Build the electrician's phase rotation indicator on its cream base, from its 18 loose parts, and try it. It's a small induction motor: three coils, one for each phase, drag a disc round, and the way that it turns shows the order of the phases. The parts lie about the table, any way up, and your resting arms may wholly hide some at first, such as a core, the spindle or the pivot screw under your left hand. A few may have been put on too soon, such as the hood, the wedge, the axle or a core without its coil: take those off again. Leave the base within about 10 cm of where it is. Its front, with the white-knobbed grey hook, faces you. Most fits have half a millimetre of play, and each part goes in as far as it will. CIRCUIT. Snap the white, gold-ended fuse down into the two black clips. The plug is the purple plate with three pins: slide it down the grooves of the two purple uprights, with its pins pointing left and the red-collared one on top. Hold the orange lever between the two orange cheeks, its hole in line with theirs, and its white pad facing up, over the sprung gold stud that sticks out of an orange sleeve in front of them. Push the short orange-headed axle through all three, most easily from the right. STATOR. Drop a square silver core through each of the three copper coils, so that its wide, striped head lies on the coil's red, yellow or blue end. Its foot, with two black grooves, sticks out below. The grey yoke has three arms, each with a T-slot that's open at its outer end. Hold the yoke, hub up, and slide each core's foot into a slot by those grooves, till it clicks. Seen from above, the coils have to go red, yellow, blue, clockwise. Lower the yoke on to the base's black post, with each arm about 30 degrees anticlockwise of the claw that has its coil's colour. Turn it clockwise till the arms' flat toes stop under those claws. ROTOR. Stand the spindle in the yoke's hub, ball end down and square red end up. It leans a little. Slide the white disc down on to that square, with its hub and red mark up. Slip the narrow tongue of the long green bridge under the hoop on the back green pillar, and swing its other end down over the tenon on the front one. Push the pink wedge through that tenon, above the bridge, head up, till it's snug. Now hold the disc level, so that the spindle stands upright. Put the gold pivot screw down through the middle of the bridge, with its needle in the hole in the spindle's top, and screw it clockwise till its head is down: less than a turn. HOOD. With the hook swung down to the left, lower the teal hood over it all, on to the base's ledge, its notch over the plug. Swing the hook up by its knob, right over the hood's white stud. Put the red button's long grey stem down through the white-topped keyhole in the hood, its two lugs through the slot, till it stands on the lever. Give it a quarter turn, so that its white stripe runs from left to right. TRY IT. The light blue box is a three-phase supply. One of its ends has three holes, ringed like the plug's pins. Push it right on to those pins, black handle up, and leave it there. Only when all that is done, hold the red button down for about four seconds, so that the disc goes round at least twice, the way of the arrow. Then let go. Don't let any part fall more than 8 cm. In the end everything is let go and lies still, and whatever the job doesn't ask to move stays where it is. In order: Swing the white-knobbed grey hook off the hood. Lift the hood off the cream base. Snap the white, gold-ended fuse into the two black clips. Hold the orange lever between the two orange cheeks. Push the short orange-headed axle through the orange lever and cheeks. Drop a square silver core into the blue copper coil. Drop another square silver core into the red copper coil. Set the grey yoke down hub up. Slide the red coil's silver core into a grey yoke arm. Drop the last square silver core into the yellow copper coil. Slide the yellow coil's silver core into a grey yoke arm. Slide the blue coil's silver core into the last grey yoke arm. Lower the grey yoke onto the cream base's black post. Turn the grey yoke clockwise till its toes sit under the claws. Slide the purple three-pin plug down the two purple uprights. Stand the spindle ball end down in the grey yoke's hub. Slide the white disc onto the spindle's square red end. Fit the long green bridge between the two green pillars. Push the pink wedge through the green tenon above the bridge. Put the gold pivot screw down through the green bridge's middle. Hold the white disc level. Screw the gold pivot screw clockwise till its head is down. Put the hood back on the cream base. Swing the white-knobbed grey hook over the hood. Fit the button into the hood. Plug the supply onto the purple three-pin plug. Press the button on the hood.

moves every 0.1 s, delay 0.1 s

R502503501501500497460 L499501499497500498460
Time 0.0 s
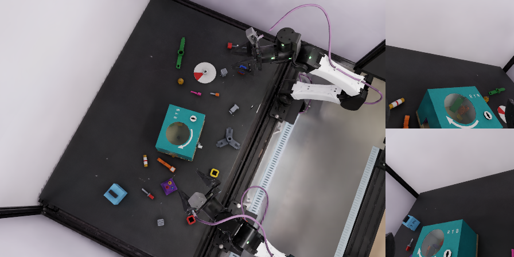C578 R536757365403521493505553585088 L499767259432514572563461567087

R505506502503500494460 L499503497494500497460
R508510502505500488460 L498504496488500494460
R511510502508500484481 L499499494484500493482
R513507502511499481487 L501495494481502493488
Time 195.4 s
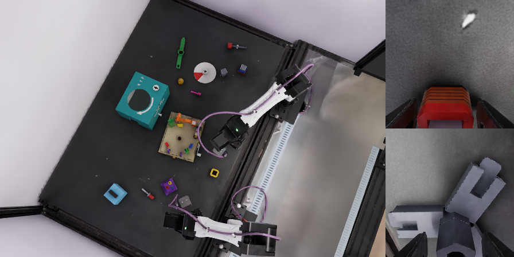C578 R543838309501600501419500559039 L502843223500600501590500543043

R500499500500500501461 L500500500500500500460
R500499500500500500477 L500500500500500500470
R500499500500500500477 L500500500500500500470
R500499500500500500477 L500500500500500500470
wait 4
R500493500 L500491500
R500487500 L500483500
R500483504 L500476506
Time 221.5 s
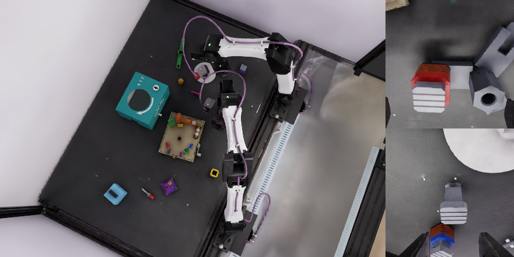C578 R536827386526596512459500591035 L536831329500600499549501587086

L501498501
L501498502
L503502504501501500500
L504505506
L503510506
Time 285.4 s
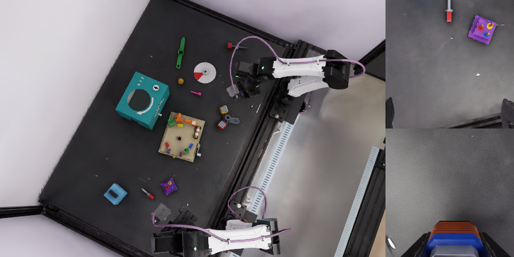C578 R558837359481598489451500587032 L485787226472593525565500576080

R499494472499469501490
R498493472499469501490
R496491472498470502490
R495490471498470502490
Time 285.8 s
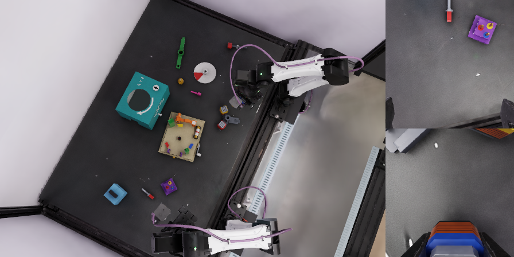C578 R559838350486598484426501567032 L485787226472593525565500576080

R493488470498470502490
R493488469498470503490
R494488469497471503490
R495489470497473502490
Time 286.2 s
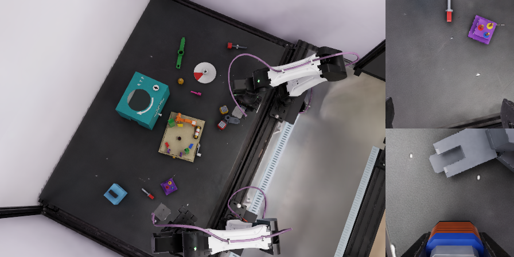C578 R559838342491598481410501545032 L485787226472593525565500576080

R494489470497475502490
R493489471497477502490
R493489478497483503490
R493492481497487503490
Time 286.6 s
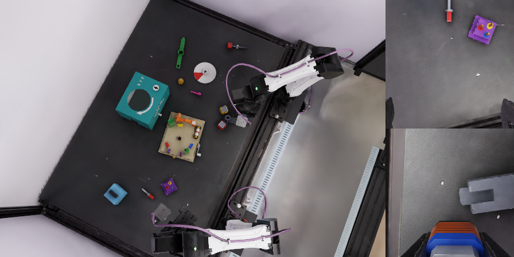C578 R559838335496598479404501527032 L485787226472593525565500576080

R492493482497490503490
R491493483497491503490
R490495486497493503490
R489496490496496504490
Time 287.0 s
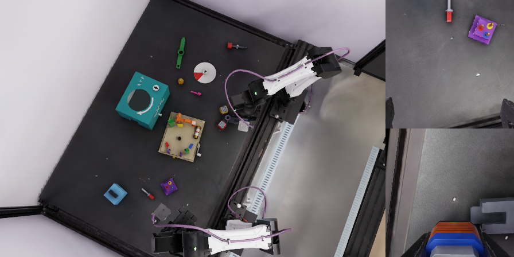C578 R560839331498598479402502519032 L485787226472593525565500576080

R489498492496496504490
R491500493497497503490
R494503494497497502490
R497503495497497501490
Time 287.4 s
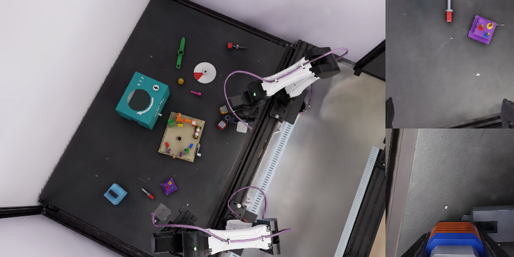C578 R558840330496598478402500518032 L485787226472593525565500576080

R499501495497497501490
R500500496498497500490
R500498496498497500490
R501498496498497500490
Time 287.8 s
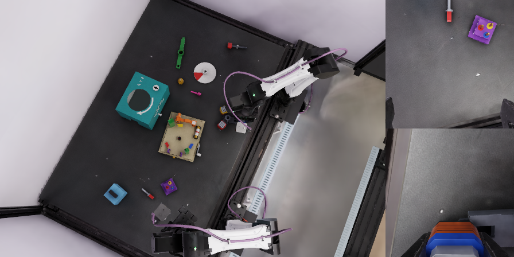C578 R557841330495597478402499518032 L485787226472593525565500576080

R501498496498497500490
R501498496498497500490
R501498497498497500490
R500498498
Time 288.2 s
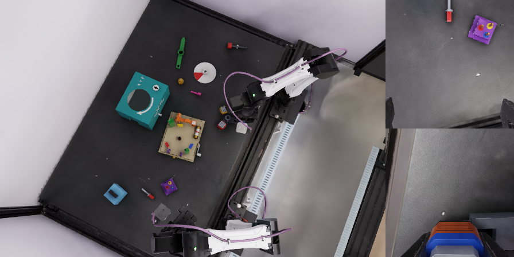C578 R557841329496597477401500517032 L485787226472593525565500576080

hold
hold
hold
hold
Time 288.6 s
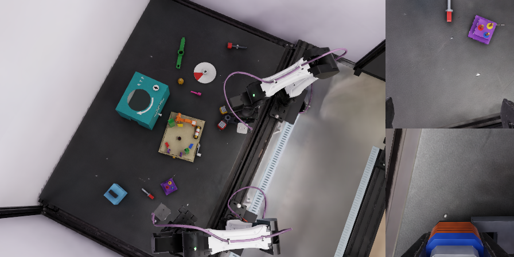C578 R557840329496597476401500514032 L485787226472593525565500576080

R498500502501502499490
R498502503501503498490
R497503503501503498490
R497503502501503499490
R496501501
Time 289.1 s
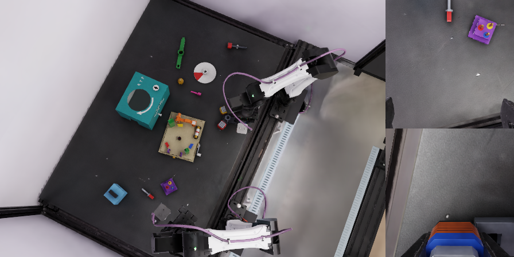C578 R558842329498597476401502514032 L485787226472593525565500576080

R496500501
R495499502500503500490
R495499502500503501490
R495499501
R495499501
R495499501
R496499501
R496499501
R496499501
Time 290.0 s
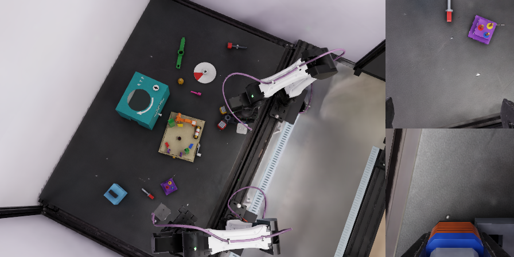C578 R558842329498597476401502515032 L485787226472593525565500576080

R496499501
R497499501
R497499500
R497499500
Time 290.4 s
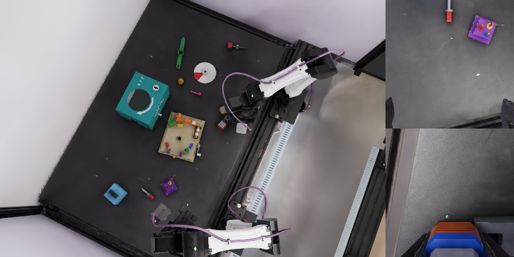C578 R558842329498597476401502517032 L485787226472593525565500576080

R497499500
R497499500
R498500500
hold
R502501501
R504501502
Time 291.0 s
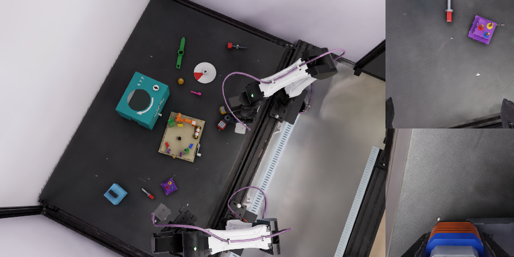C578 R556841329496597475401500517032 L485787226472593525565500576080

R504501502
R504502502
R504501502
R504501501
R504501501
R504501501
R503501501
R502501501
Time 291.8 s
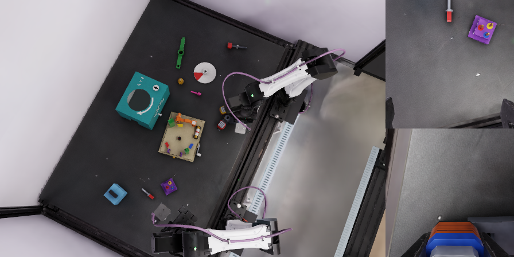C578 R556841329496597476401500517032 L485787226472593525565500576080

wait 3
R499500500
R498499501
R496499501
R494499501
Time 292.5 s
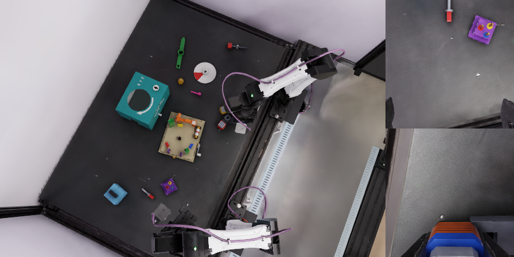C578 R557841329497597476401501517032 L485787226472593525565500576080

R493499501
R492499501
R490499501
R490499500
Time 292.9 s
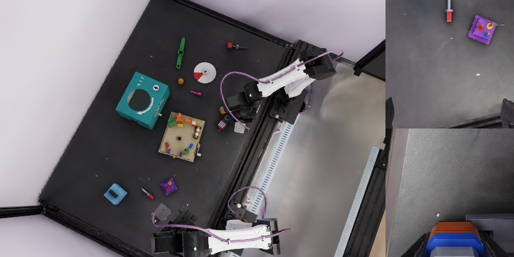C578 R556841330498597477402503518032 L485787226472593525565500576080

R489499500
R488499500500499503490
R488499500500499504490
R489499500500499504490
